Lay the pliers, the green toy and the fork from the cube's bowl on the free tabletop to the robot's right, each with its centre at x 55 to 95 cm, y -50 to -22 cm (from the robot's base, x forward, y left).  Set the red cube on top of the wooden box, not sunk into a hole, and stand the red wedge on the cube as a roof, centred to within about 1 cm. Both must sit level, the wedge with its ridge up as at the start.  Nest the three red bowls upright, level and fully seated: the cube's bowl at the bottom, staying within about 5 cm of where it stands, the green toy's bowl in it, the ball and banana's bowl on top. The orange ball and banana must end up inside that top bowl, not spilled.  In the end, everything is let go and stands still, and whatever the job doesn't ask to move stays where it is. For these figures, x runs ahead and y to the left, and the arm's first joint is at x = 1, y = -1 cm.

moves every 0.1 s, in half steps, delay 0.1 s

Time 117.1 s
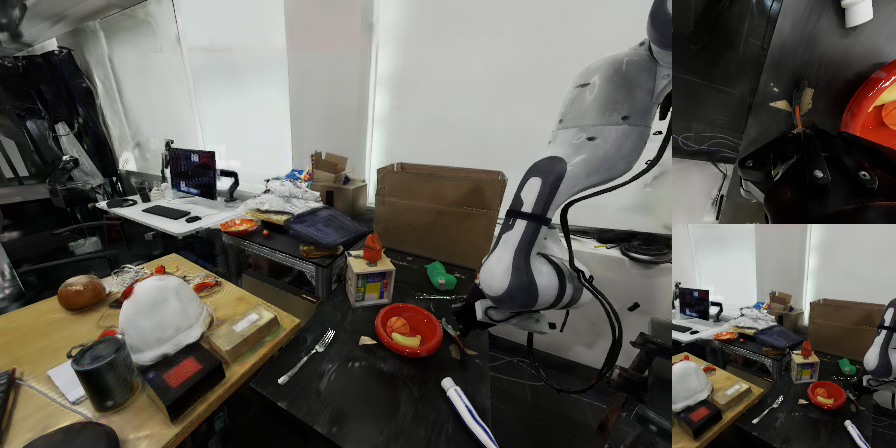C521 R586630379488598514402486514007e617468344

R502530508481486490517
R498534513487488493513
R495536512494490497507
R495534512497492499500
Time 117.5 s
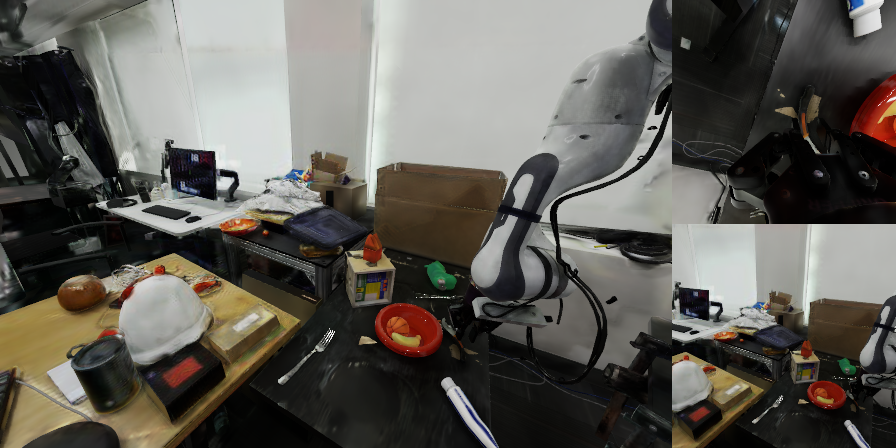C521 R587632378491600504401491511029e615467343

R497538511500494500500
R497542511
R497542511
R496542514
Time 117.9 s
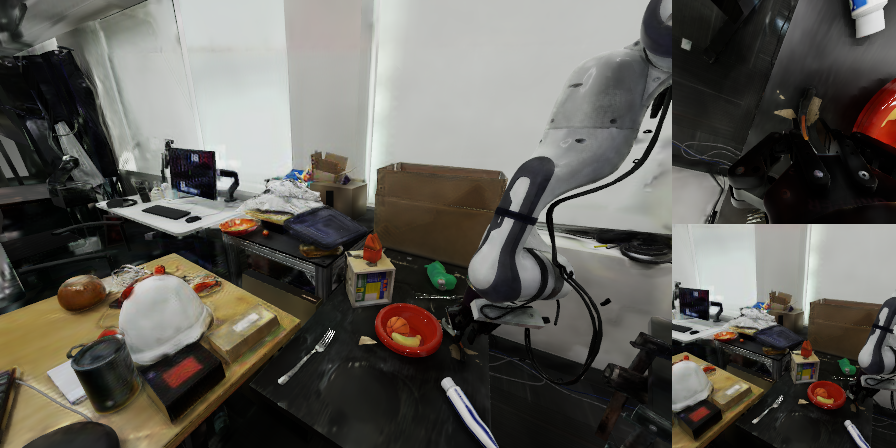C521 R587634378491600502401491510028e615469343

R496540514
R497534515
R497530515
R497526515
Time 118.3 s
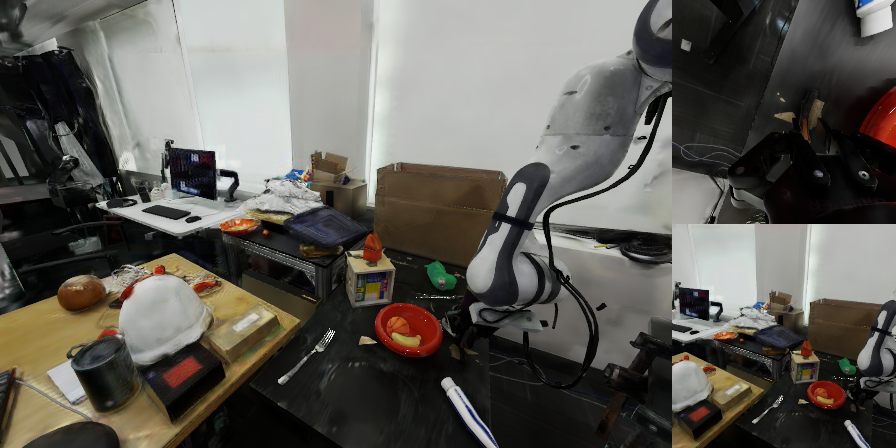C521 R586637378492600502401491510028e614471344

R497524515
R499522514
R498522513
R500520512
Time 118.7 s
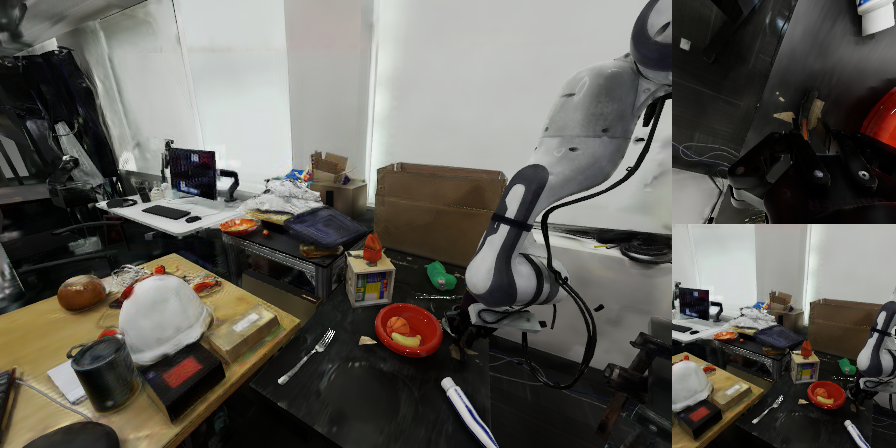C521 R586637378491600502401491510028e614472344

R500516509
R500508509
R500502504
hold
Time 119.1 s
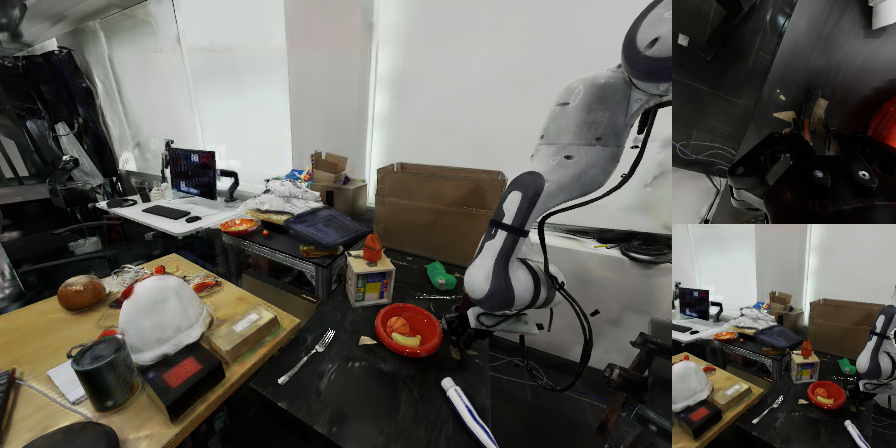C521 R586640379491600503401491508028e614475346

R497494499
R499494498
R498494496
R498494496
R498496496
R498496496
R498496496
R501496497
R501496497
